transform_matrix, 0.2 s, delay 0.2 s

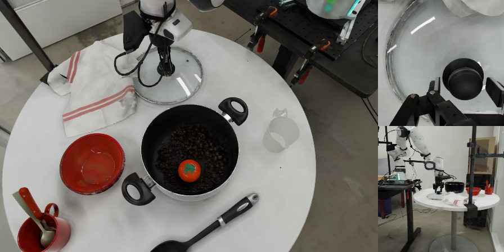R 501 -229 44, -1 3 -100, -60 -80 -2, 68. Camera 819 209 663, -31 -33 -89, -73 69 0
matrix: 0.799 -0.601 -0.010 0.501 -0.601 -0.799 0.031 -0.229 -0.026 -0.019 -0.999 0.044; gripper: 0.068

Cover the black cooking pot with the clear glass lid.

matrix: 0.794 -0.608 -0.003 0.505 -0.608 -0.794 0.000 -0.232 -0.002 0.002 -1.000 0.046; gripper: 0.064
